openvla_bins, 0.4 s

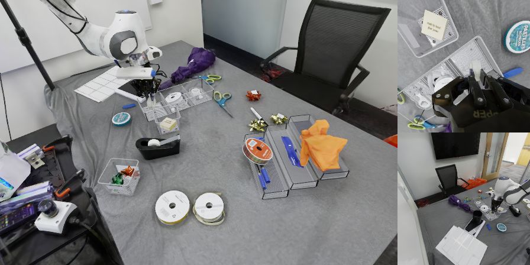R -212 -152 1012, 8 73 68, -98 -6 19, 19. Camera 633, -7 -73 -67

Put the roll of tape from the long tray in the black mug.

116 68 111 131 165 162 0
